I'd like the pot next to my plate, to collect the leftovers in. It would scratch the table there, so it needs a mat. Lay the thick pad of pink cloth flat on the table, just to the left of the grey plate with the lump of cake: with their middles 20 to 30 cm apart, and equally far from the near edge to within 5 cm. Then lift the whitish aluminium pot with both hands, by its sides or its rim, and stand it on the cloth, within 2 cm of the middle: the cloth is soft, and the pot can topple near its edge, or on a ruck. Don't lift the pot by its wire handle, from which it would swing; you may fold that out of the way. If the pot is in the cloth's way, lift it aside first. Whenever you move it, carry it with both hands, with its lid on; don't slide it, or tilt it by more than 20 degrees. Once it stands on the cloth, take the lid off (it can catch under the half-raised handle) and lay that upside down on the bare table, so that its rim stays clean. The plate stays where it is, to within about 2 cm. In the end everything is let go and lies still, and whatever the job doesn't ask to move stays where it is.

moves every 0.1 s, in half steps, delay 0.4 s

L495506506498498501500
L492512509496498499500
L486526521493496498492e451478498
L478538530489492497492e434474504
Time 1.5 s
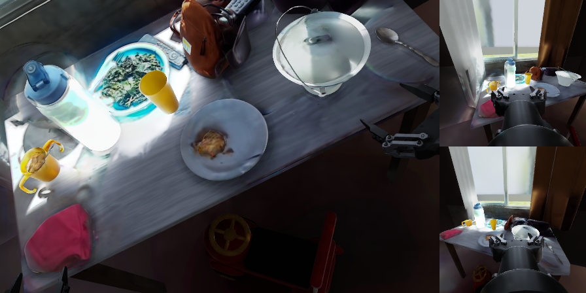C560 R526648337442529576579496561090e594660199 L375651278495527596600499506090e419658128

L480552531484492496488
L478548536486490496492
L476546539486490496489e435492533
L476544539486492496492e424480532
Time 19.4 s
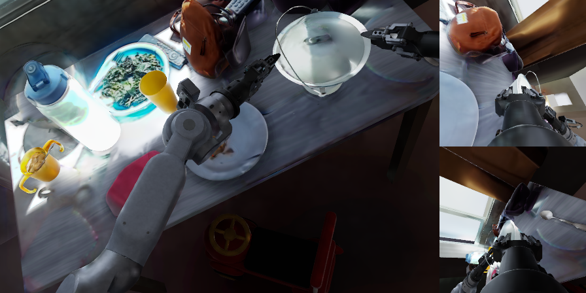C560 R532681397430540559552585504032e608632267 L483684393558533575549413500030e405646253

R498504494 L500504500501500502491
R499504496 L500502500501502502492
R497506497
R499506496
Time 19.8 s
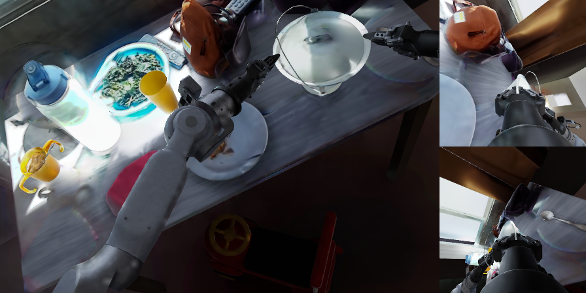C560 R532681398430539560552585504005e608631268 L483684394558532575549413500008e405645255

R499504496
R499504496
R499504498
R499504498
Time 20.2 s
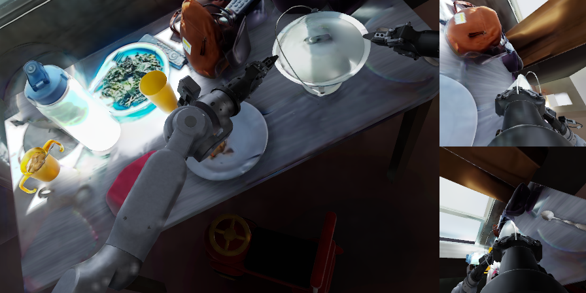C560 R532681397430539560552586504005e608631268 L483684394558533575550413500005e405644255

R499504498
R499504498
R499504498
R499504498
R499504498
R499504498
R499496498 L502492499
R499488498 L502484499
R490466495 L494462495
R481444491 L483440493
R463426488 L469422489503498497496
R454426485 L457422484503496497496
R444442480503498503496e509474501 L449438478503496497496
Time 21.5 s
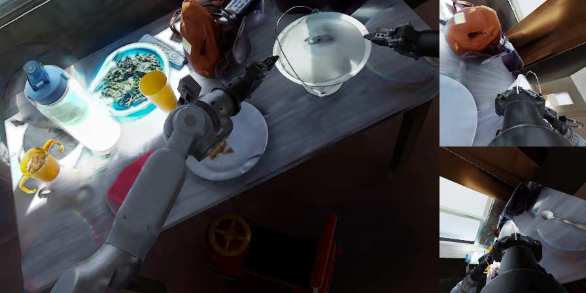C560 R532681396430541559553585503005e609629267 L482684393558535574551414501005e403644254

R441454478e505482503 L446450475
R438466475503496501496 L443464471
R437470473 L442470470503496497496
R435474474503496501496 L441472470503496497496
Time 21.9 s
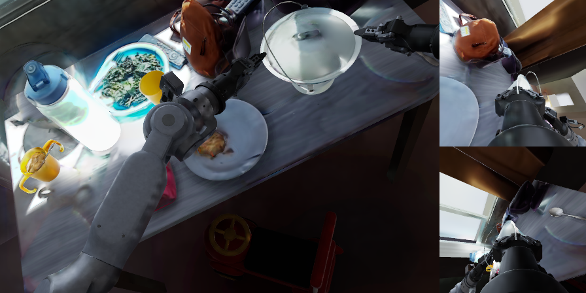C560 R524670392430541559552585503005e611625266 L474673389557535575551414502005e395642250

R435476474 L439476471
R435480474 L438478469504496499496
R435484474501496504496 L438482469
R434486474501496504496 L439484471
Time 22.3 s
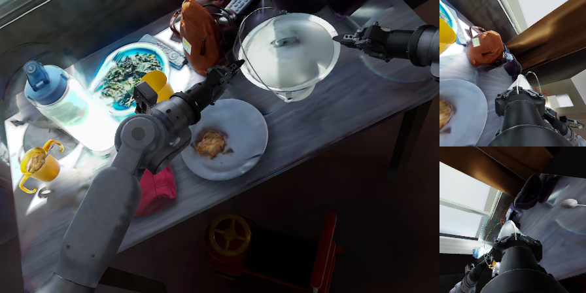C560 R512667387429542557553585504005e611624267 L463670382556534576550414502005e386642242

R434484474 L439484471501496497496
R435484474503498503496 L438484469501496497496
R435482474503496503496 L438482469503496497496
R435482474 L438484469
